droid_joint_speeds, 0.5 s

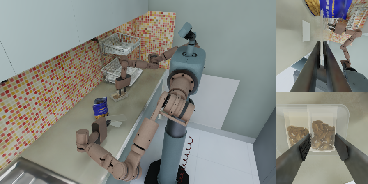R joints -34 96 56 -53 16 98 59, 560 -163 47, 16 -9 -98, -49 -87 0, 49. L joints -107 -42 122 -88 -123 62 -6, 431 295 129, 11 -94 -33, 15 -31 94, 5. Camera -70 995 951, 31 -76 -56, -93 -38 0

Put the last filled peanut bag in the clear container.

[-0.02, 0.00, 0.00, 0.00, 0.00, -0.02, 0.00, 0.47, 0.00, 0.00, 0.00, 0.00, 0.00, 0.00, 0.00, 1.00]
